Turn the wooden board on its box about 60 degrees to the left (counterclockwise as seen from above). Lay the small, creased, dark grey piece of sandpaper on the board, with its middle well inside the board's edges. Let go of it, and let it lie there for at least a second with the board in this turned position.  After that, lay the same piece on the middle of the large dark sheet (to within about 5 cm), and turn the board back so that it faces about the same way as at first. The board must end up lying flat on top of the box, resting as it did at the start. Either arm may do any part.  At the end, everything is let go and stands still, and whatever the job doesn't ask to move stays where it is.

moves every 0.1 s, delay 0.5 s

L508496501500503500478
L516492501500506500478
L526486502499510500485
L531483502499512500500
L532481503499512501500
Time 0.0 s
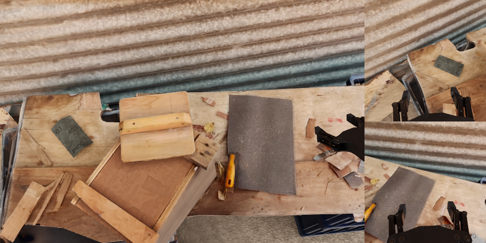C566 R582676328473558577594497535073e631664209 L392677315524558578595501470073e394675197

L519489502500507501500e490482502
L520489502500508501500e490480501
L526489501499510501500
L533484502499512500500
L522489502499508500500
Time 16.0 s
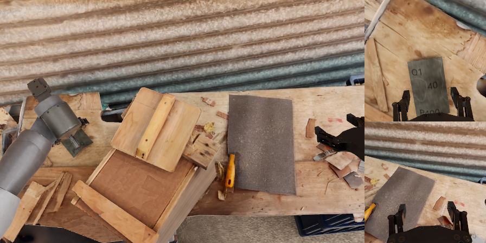C566 R582676328473558577594497535073e631664209 L426723344480594528580500559072e409652254

L500505499
L499502500
L499502500
L499502500
L499502500
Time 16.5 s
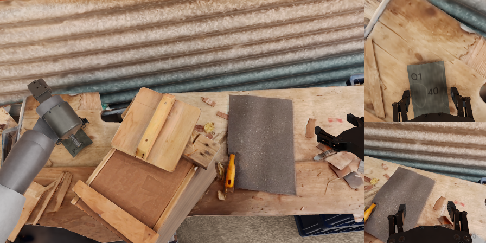C566 R582676328473558577594497535073e631664209 L425726345479594527579500561072e410654254

L499502499
L499502499
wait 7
L500502499499500500495
L500502499499500500495
L499502499500500500495
L500502499500500500495
L501502499500500500495
L501502499500500500495
L501502499500500500495
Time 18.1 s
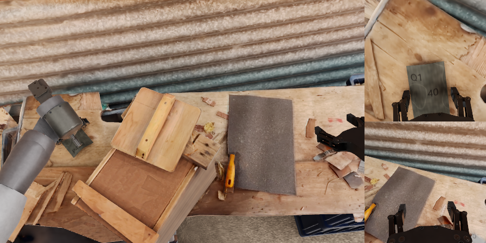C566 R582676328473558577594497535073e631664209 L425727345479594527579500561070e411655254

L501502499499500499495
L501502498499500499495
L501502499500500500495
L502502499500500500495
L502503498499500500495
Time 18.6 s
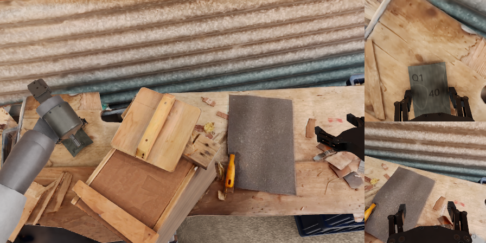C566 R582676328473558577594497535073e631664209 L424726345478594528579500561065e411655254

L501503498499500500495
L501503498499500500495
L502502498499500499508
L502502499
L502503498
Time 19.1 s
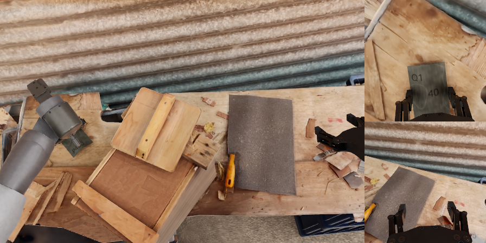C566 R582676328473558577594497535073e631664209 L424726345478594528579500562062e411655254

L502503498
L502502498
L502503498
L502503498
L502503498
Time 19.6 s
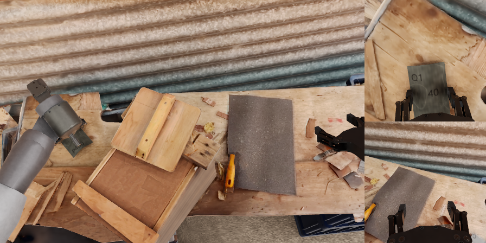C566 R582676328473558577594497535073e631664209 L424726345479594527579500562061e411655254

L502503498
L502503498
L502503498
L502502498
L502502498
L501501498
L502499498
L501497499
L501495499
L500491500
L499488501
L498490502
L499494502e500503499
L499496501e500504499
L500497501
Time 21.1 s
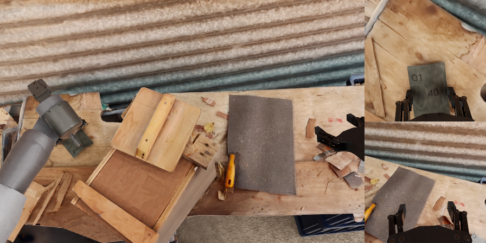C566 R582676328473558577594497535073e631664209 L425726344479594526579500561061e411655254

L499497501
L499497501
L499498501
hold
hold
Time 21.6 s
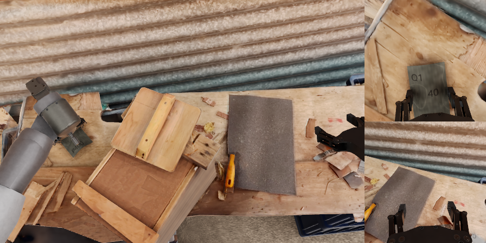C566 R582676328473558577594497535073e631664209 L425724345479594526579500562061e411655254

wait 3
L500495500501503500500
L500489500501506500500
Re507484497 L501477500501512501500
Re509479496 L504468499501517501500
R502502499 L507463498503518501500
L509463497505517501500
Re506484498 L508475497504512501500
Re508480498 L509476496504511501500
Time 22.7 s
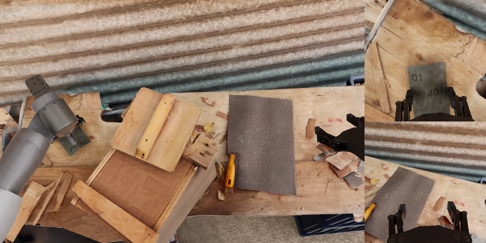C566 R582676328473558577594498535073e631663208 L425719344481594529584501554061e408653253

L512472494505514501500
L510474496505511501500
L510474495506511501500e488484488
Re504486499 L514470493506514501500e486482486
Re504486499 L508474494505511501500
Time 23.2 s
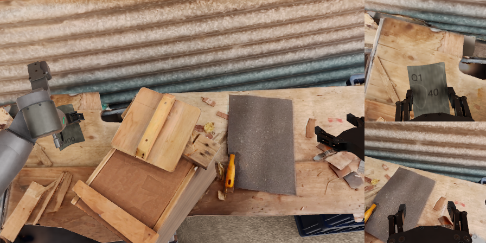C566 R583676328474558577594497535073e634657207 L429704343487592538595501530061e402647248

L510475495505512500500
L512471493506514500500
L510474495506511500500
R495498505500499501500 L511474495505511499500e492486488
R490496509501497501500 L514471493506514499500e491485487
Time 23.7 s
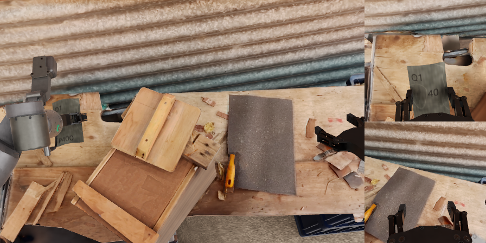C566 R583676328474558577594497535073e635654207 L434690340496587549600500508061e396642243

R493497508 L508474494505511500500
R486496513501495500500e506459517 L510478494504511499500
R477493520501493501500e504416529 L513475494504513499500
R479493521501493500500 L512475494504512499500
R481494519500492498500 L513478495503512499500e497490495
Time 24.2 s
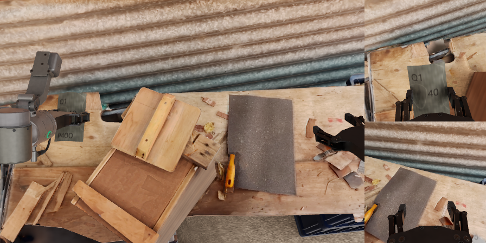C566 R580676330472558577593498536073e636646210 L440676337508582557599500485061e392638238

R476496517499489498500 L516479494502513498500e498487496
R474495516500489499500 L514480494502512499500
R472492513500487500500 L518480494501514499500
R469489511499483500500e486490527 L523480493500518500500
R481493508499490500500e494502517 L513486496500511501500
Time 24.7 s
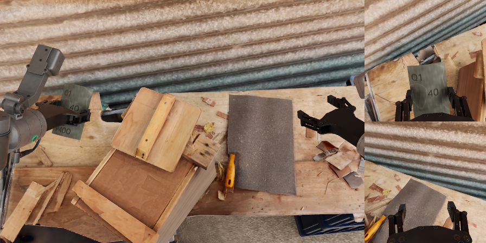C566 R570671338461555574588500547073e636620221 L447665334522578559593500464061e390634234

R484494503499490499500 L515489496498511501500e506478505
R478491498498485499500 L524490494497516502500e510475510
R476486498499482498500 L530489494496518504500
R477487496499482498500e491501517 L530492495495518505500
R479488493499483498500e493506516 L531497496495518506500
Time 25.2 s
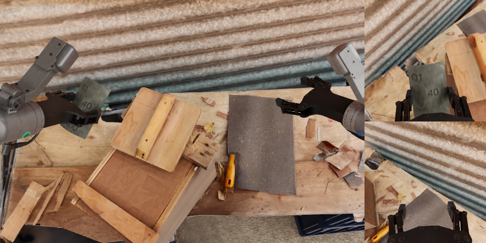C566 R557666345446555563576500565073e628606234 L455656331537577553582501442061e392624235

R479487491498483498500 L530500496494517507500
R480488490498482497500 L531502496494517508500e533466519
R479487491500482497500e492512519 L530502497495517508500e537466518
R480488491499483498500 L528502498496517509500
R480489491499485499500 L526503498497515509500
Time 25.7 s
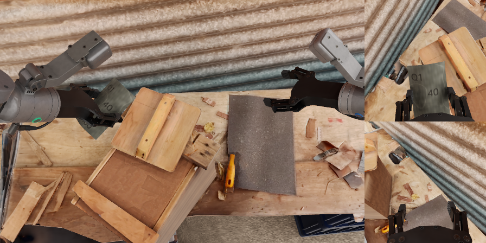C566 R546660342431559543553500585073e624605242 L469652328544583534560501420061e400612241

R486493495499491500500 L517502499498509506500
R489496496499494501500 L514504499498508505500
R492498497499495501500 L513506499498508504500e523488506
R492498497499496502500 L512506497498507503500e519488503
R495500498 L503508500500503503500
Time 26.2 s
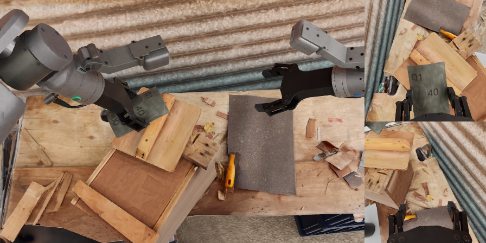C566 R539655337426564521527499596073e621609249 L483653326540591515535500406061e414600249

R497500499 L502510499
R497500500 L503510498
R497501500 L502508498499501500500
R497501500e499495500 L501507499e504497500
R498501500e499494500 L500507499e504496499
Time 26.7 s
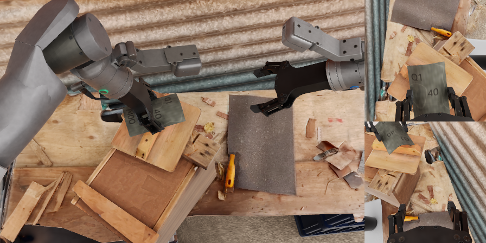C566 R535653335425564514518499598073e620621255 L490655325534594508522500403061e425595253

R498500500e499494499 L498507500
L499507499
L501506499
Re500496499 L500504499
Re500495499 L500502499
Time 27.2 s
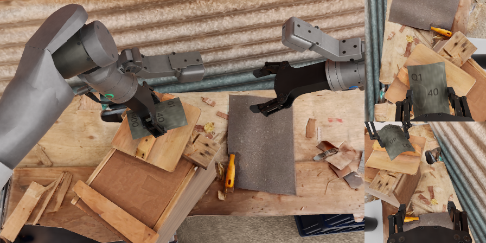C566 R535653335424564513518500598073e620622255 L491659325533594508521500402061e426595254

Re500495499
Re500495499
Re500495499
L500501499499500500514
L500501499499500500512
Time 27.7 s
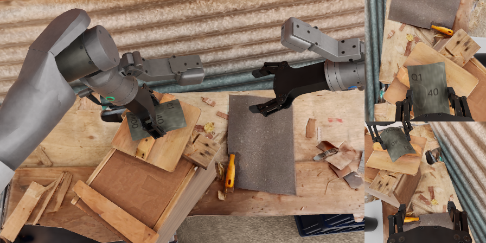C566 R535653335424564514518500598073e620622255 L491661325533594508521501402061e426595254

L500500500500500500508
hold
hold
hold
hold
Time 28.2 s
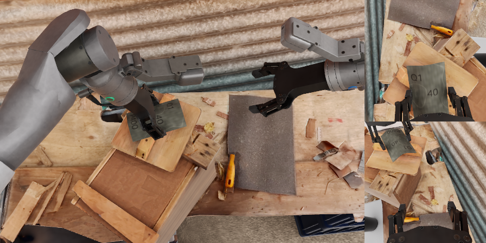C566 R535653335424564514518500598073e620622255 L491661325533594507521500402067e426595254

L497493499500500499500
L494486498500500498500
L484477498502496494500
L475473499503493491500
L473480500504489489478
L477490500504486489478
L478497499504486490485
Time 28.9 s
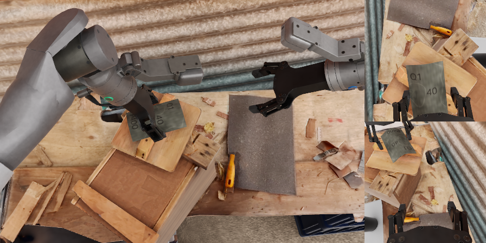C566 R535653335424564514518500598073e620622255 L490660324534594507521500402072e424595252

L478499499505486490500
L478500499505486490500
L478499499505486491500
L480499499505487492500
L482500499505488492500
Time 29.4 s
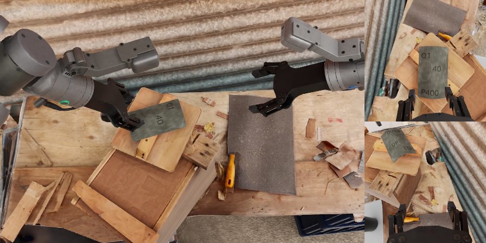C566 R535653335424564514518500598073e620622255 L479651325547586519538500407052e410598243

L487501499504491494500
L490501499504493496500
L492500499503494497500e493505486
L492500499503495497500e494503487
L492499500503496498500
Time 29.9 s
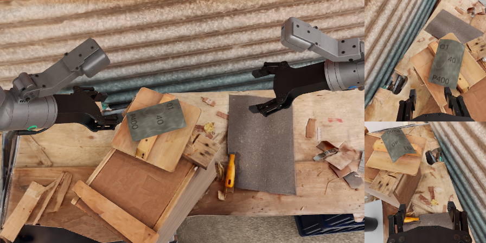C566 R535653335424564514518500598073e620622255 L469650326553575540560500420050e395608232

L493500499502496498500
L496500499501497499500
L496500500501497499500
L495499500502497498500
L495499500502497498500
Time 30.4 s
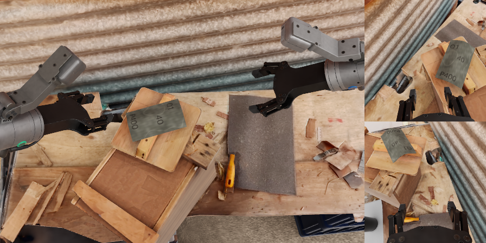C566 R535653335424564514518500598073e620622255 L464650326553568551569500428050e389612224

hold
hold
hold
hold
R501500500e500499500
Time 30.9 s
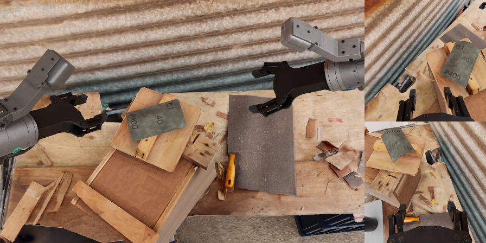C566 R535653335424564514518500598073e620622255 L460650326552565556574500432050e388615221

R505499502500501499500e501498498
R511498504501503499500e503496496
R518497505501504498500e505493492
R524496506501505497500e507491490
R528493507502506497500e508490488
R534492508502507497500e510490485
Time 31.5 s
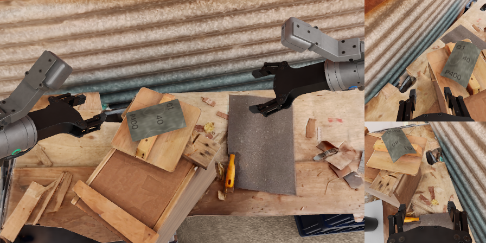C566 R535653335424564514518500598073e620622255 L460650326552565556574500433050e387615221

R540491508502509497500e511489483
R545490508502510498500e512489480
R549488507502511498500e513490477
R553488505502512499500e513492475
R556488503502512500500e514495473
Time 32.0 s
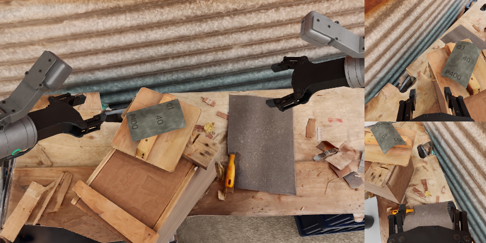C566 R547650338429567522526496596073e623618249 L460650326552565556574500433050e387615221

R558490501502513501500e514498471
R558491498502513503500e514501470
R558493495502513504500e513505470
R556497493501513506500e513509470
R552501491501513508500e512513472
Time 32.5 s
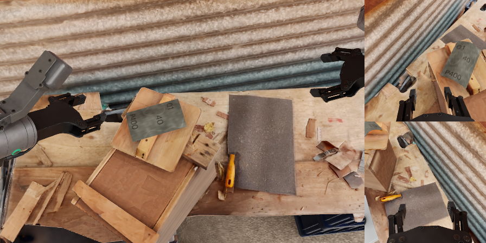C566 R571645340436568537544493590073e629614238 L460650326552564556574500433050e387615221

R546505491500512509500e511518474
R538509490500510511500e509523478
R530514491500508513500e507526482
R520519493499506514500e505530486
R508520496499504514500e503531492
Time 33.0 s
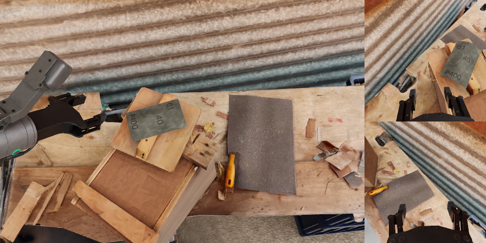C566 R596643337440563550561495579073e634616226 L460650326552564556574500433050e387615221

R497524498499502515500e501533497
R486528502498500515500e499536503
R472523506499497516500e496541511
R460528508497494514500e492552519
R444530511496491516500e488566528
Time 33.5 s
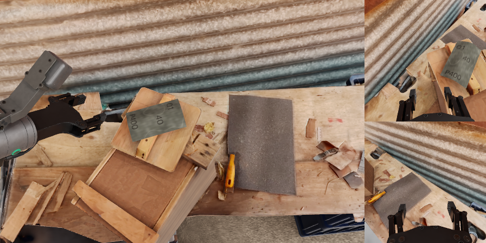C566 R611649333437550559571509569073e638627217 L460650326552564556574500433050e387615221

R424528514496487517500e484577537
R405525515496484518500e479585545
R390520514497480517500e473590551
R386514508497479513500e469590552
R404506499498481505500e470584541
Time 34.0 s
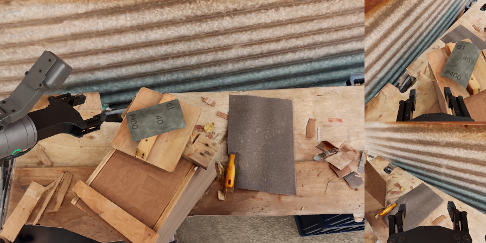C566 R604655335427536558567522571073e637630219 L460650326552564556574500433050e387615221

R424491497501484501500e471575533
R424486494502483498500e470568533
R427486490503484496500e470559532
R432485487504485494500e471549530
R438488484504485492500e471538528
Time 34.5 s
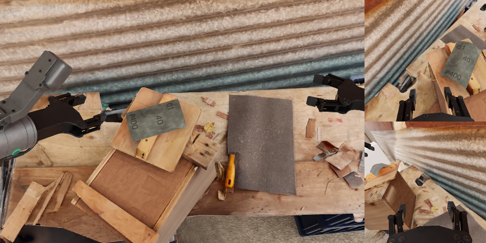C566 R563660341409521536541534585073e631631239 L460650326552564556574500433050e387615221

R444488483505486491500e472525526
R451491482504484490500e469512529
R455492486503481488500e461498535
R460495491502480484500e453486539
R459498495503479480500e446475542
